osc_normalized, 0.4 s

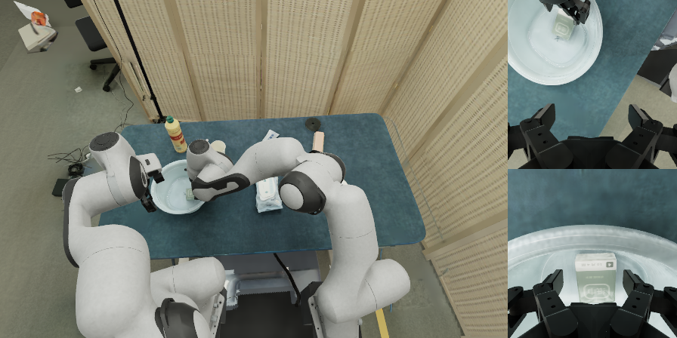R 435 303 49, -1 19 -98, -100 -8 0, 70. L 281 407 286, 0 0 -100, -86 -51 0, 85. Camera -106 40 1141, 51 1 -86, 2 -100 0

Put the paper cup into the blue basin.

[-0.023, -0.042, 0.258, 0.002, 0.008, 0.004, -0.64, 0.000, 0.000, 0.000, 0.000, 0.000, 0.000, -1.00]
